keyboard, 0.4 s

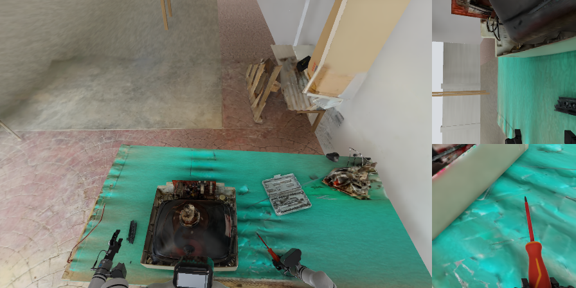R 340 1262 293, -31 83 47, 83 0 55, 30. L -483 1179 378, 3 33 94, -1 94 -33, 61. Camera 1310, 1 76 65, 100 -2 0

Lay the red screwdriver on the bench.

R> d1 f18 x30
